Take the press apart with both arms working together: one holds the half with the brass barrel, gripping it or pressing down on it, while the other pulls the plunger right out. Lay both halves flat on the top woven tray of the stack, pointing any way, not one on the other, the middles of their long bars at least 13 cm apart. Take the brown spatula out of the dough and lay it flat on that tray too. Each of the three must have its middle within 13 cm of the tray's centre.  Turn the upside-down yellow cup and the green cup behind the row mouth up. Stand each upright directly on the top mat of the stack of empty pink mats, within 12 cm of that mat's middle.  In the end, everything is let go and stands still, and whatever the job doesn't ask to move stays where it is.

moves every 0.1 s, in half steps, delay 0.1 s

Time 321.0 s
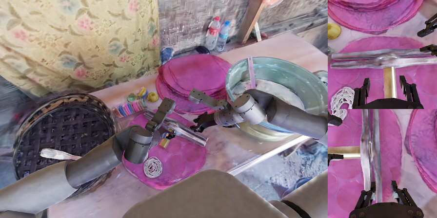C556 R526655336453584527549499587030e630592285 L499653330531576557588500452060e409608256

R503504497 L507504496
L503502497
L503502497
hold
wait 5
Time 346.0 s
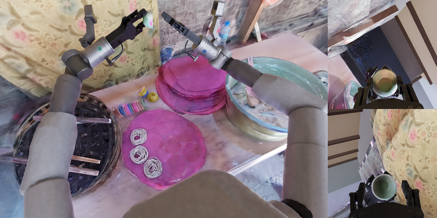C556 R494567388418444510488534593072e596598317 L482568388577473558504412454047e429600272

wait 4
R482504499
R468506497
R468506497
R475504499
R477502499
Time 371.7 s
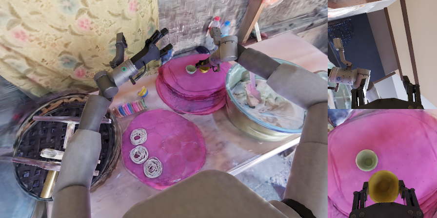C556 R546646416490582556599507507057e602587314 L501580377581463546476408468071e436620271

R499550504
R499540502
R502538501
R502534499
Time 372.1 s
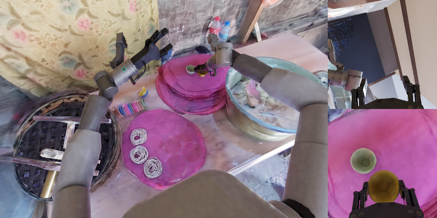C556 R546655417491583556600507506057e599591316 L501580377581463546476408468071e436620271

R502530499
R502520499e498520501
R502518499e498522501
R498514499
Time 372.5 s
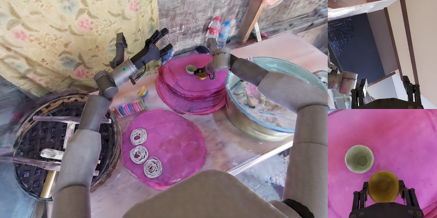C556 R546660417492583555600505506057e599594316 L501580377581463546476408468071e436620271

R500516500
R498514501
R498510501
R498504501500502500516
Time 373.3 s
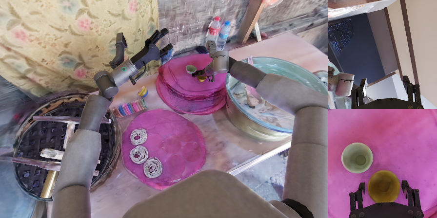C556 R546664417493583555600506505072e599596316 L501580377581463546476408468071e436620271

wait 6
R501466496
R502432492
R499410496
R499410496
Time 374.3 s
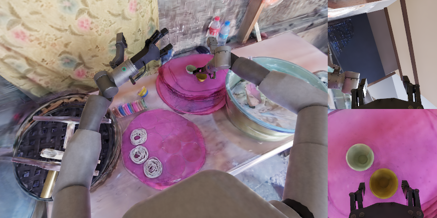C556 R546656416493584554600505505072e600593316 L501580377581463546476408468071e436620271

R500410494
R502410492
R501444496e502498499
R500478500e500508500
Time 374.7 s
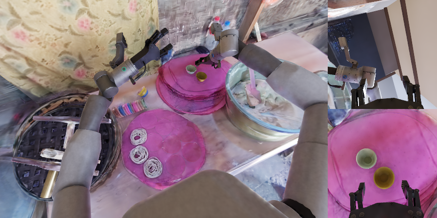C556 R546640414493583555600505505072e601589315 L501580377581463546476408468071e436620271

hold
hold
hold
hold
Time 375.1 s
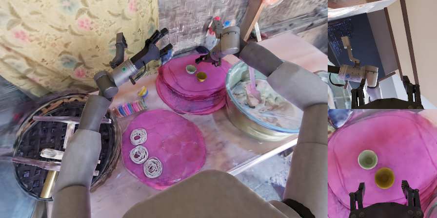C556 R546638414492583555600506505072e601590315 L501580377581463546476408468071e436620271

hold
hold
hold
hold
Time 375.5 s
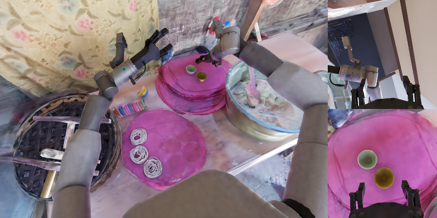C556 R546638414492583555600506505072e601590315 L501580377581463546476408468071e436620271

hold
hold
hold
hold
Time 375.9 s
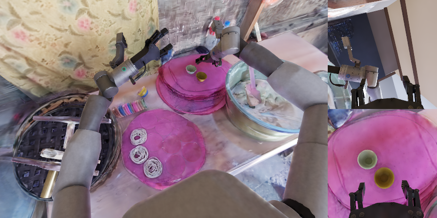C556 R546638414492583555600506505072e601590315 L501580377581463546476408468071e436620271

hold
hold
hold
hold
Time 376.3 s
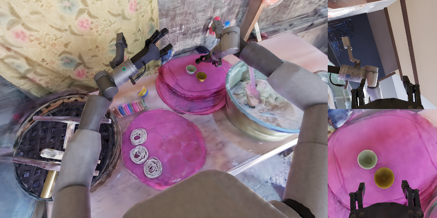C556 R546638414492583555600506505072e601590315 L501580377581463546476408468071e436620271

done
